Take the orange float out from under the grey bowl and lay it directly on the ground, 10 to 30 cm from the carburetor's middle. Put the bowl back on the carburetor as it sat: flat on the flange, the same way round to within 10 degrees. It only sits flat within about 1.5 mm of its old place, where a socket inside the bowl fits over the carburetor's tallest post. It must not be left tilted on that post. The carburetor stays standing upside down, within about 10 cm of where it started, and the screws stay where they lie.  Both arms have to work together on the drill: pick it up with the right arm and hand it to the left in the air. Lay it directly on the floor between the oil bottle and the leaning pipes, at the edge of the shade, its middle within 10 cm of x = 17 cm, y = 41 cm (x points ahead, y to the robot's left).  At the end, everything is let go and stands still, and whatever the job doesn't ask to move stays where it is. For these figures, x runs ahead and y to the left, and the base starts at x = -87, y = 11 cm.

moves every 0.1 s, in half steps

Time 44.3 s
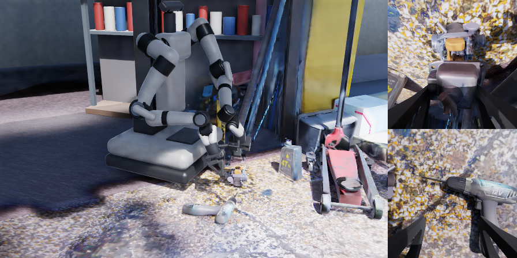C521 R530693613537593493482500402066e439629641 L554692654508595531403500525055e532595699

L506498520496500502500
L517498547492498502500
L535498577493496499500
R507500510 L544502608491494500500
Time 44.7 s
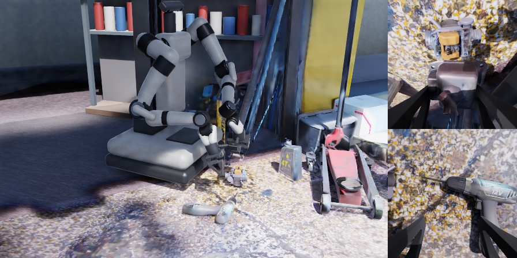C521 R530693613537593493482500402066e440629642 L554692661505597524403498526055e539597713

R512502519501500502500 L548502619488494499500
R528508546501500506500 L549502626487492500500
R540510565501500511500 L543504624486494503500
R555512586502500513500 L535506621487496505500e519474634
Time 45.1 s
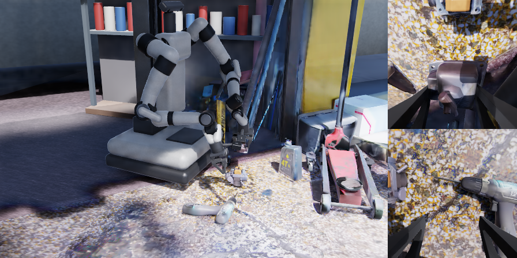C521 R535696623532595494482500402066e446631646 L562693683502599514402499522055e546598740

R562512590502500513500 L535506621487496505500e510464625
R564514593501500511500 L536502610487494502500
R562516590502500508500 L539496597487494500500
R555516582501500506500 L522500578490498503500
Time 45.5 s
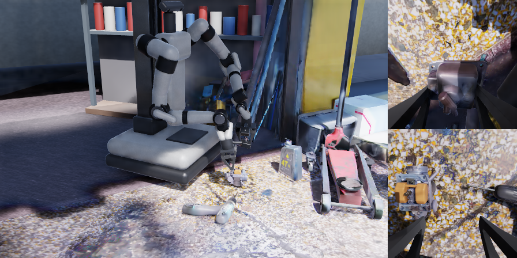C521 R546700642525597496482500402066e460634656 L568694703500600505402499519055e547592760

R549516574501500506500 L513502565492498502500
R541512558 L512498541494498501500
R534510545 L509494522
R524504526 L505496509
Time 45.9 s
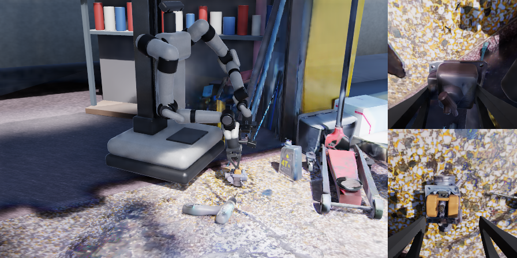C521 R552704653522597497482501402066e469634663 L570694711499600502402499518055e545589768

R515502517e515498530 L501494497
R510498506e507498523 L500494496
R504498512 L500494496
L500494496
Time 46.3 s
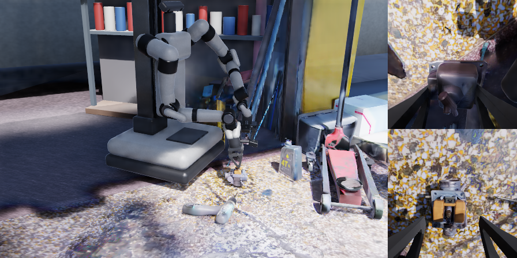C521 R555704654523597496483500402066e470634666 L570694711499600502402499519055e545589768

L501494497
L501496497
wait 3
R501504502
R503508505
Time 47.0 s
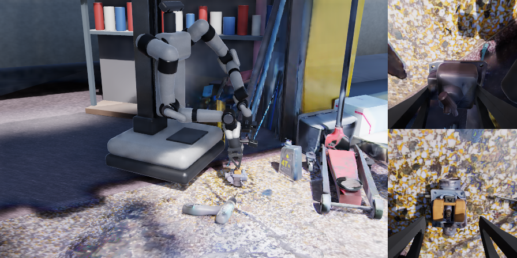C521 R554704654522597496483500402066e470634666 L570694710499600501402499519055e545589768

R503510505
R505510504
R503512501
R502510499
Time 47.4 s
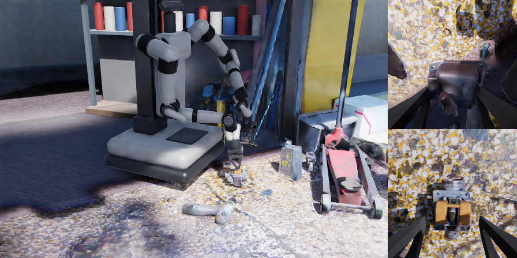C521 R554707656522597497483500401066e471634667 L570694710499600501402499519055e545589768

R504508498e503498514
R504510498e506498515
R505508504
R500512500
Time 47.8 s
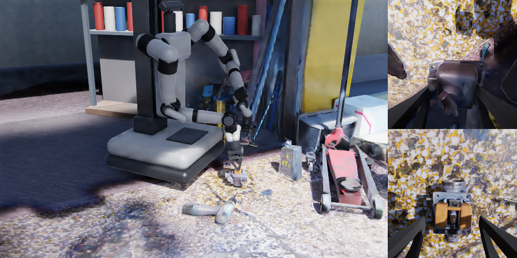C521 R555708656522597496483499401066e471634669 L570694710499600501402499519055e545589768

R501514497
R502510499
R503508496
R504510495
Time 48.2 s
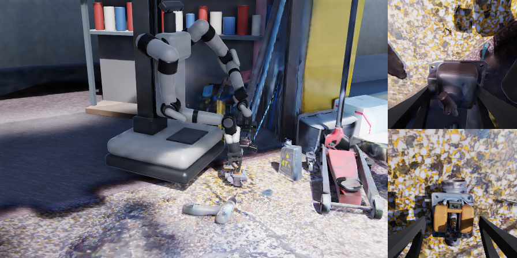C521 R554711656522597496483499401066e472634669 L570694710499600501402499519055e545589768

R503510496
R503502496
R507496496
R507496496
R506496495
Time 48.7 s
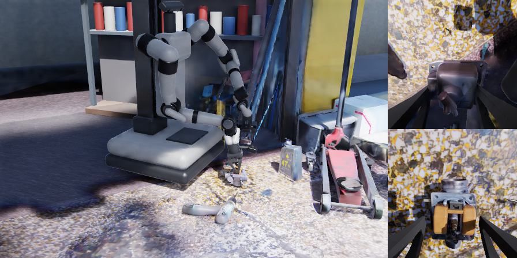C521 R554712656522597496483500401066e472634669 L570694710499600501402499519055e545589768

R504496495
R503498496
hold
hold
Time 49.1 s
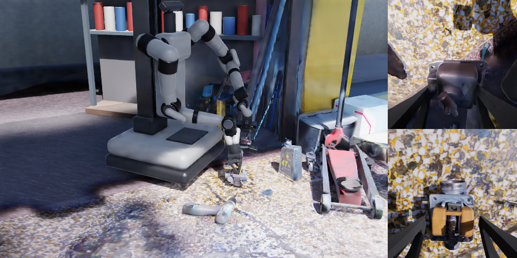C521 R554712656522597496483500401066e472634669 L570694710499600501402499519055e545589768

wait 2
R501500497
R503500496
R503498496500500500495
R502498499500500500495
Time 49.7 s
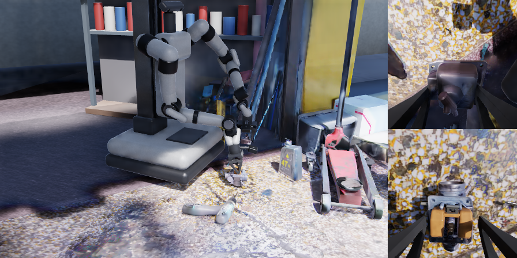C521 R555712655522597496483500401062e473634668 L570694710499600501402499519055e545589768

R502498499500500500492
R500498500500500500492
R500498500500500500492
R500498500500500500492
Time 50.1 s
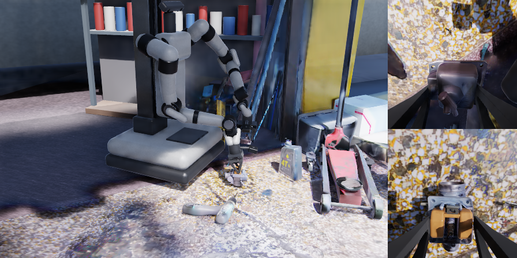C521 R555713655522597496483500401050e473634668 L570694710499600501402499519055e545589768

R500498500500500500492
R500498500500500500492
R500498500500500500492
R500498500500500500495
